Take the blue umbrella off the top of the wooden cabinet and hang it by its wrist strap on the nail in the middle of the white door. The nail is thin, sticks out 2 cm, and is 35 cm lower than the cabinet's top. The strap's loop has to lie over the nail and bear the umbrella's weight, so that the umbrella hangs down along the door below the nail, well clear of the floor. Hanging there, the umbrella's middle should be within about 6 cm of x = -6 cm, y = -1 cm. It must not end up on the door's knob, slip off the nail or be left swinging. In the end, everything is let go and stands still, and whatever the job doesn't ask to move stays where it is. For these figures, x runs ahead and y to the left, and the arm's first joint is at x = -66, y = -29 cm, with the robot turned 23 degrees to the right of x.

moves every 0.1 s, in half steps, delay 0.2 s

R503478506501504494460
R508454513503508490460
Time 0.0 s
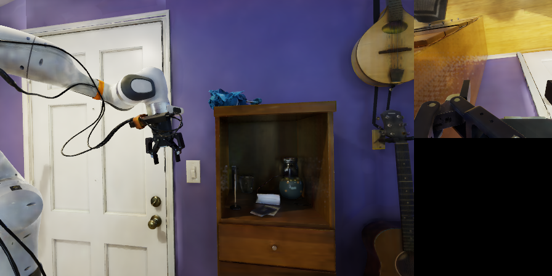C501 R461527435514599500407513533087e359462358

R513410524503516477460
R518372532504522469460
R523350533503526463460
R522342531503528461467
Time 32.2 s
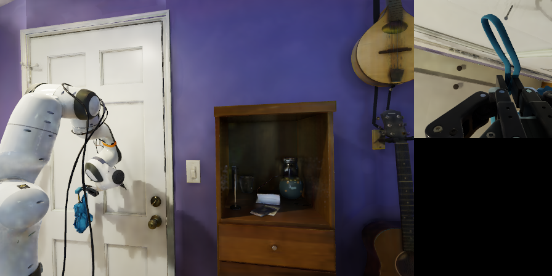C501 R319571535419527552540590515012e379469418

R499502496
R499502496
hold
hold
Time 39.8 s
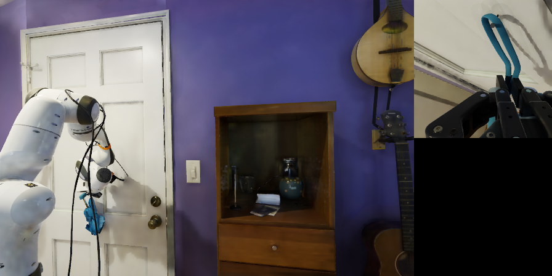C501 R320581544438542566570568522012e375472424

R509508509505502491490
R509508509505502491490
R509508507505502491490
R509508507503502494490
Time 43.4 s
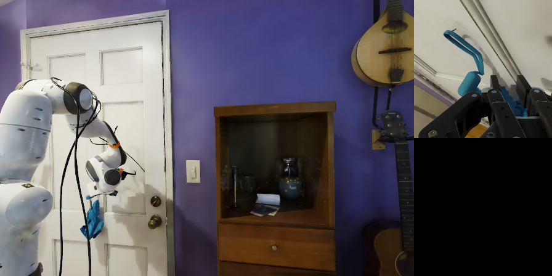C501 R346578538448539576581551529026e375466413

R485502466493494509500
R485502466493494509500
R488502471495494509500
R491500479497496506500
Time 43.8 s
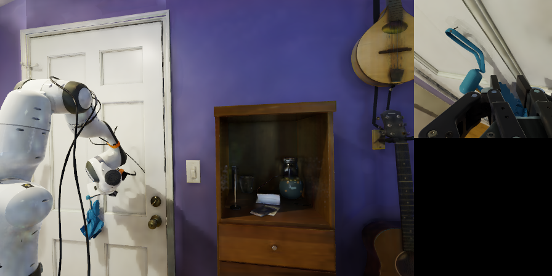C501 R346578536446539575580552530026e375465412

R494500489
R496498497
R496498501
R497500504
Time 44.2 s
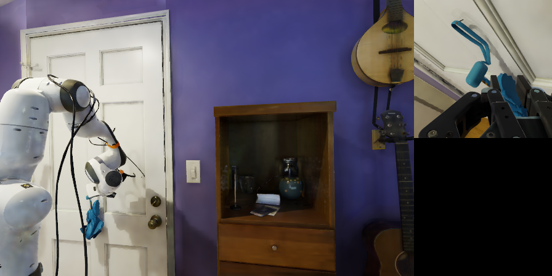C501 R345578533444538573577555530026e375465411

R501500504
R501502504
R503502504
R501502504
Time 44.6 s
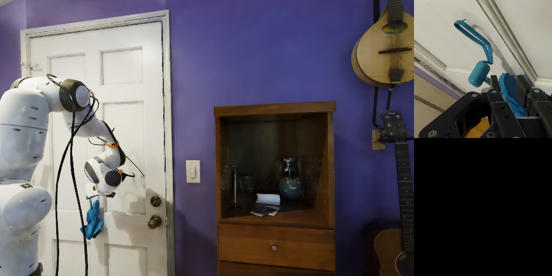C501 R344578533443538573577556531026e375465410

R501502504
R501502504
R501502504
R501502504
R501502504
R501502504
R501502504
R501502504
R500504502
R500504502
R500504502
R500504502
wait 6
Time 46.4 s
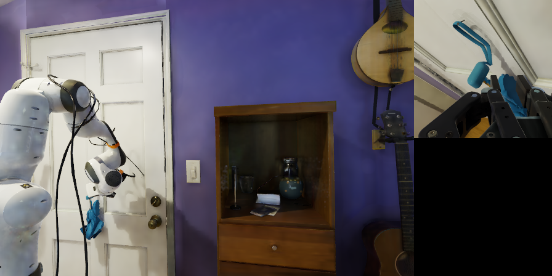C501 R344578533443538573577556530026e375465411

hold
hold
hold
hold
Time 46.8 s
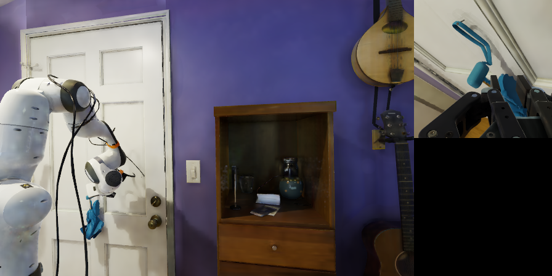C501 R344578533443538573577556530026e375465411

done
